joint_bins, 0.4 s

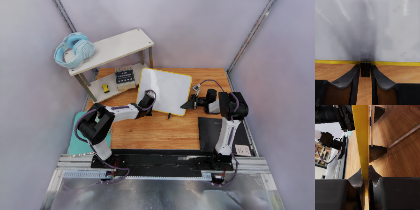R joints -1 126 51 53 -85 34, 352 -142 69, 9 100 -3, 55 -8 -83, 4. L joints -38 101 53 -5 -17 -20, 334 93 31, 62 -12 -77, -21 -98 -2, 13. Camera -113 11 861, 51 2 -86, 2 -100 -1

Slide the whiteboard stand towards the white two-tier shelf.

128 115 120 132 127 135 0 126 118 116 129 127 126 0
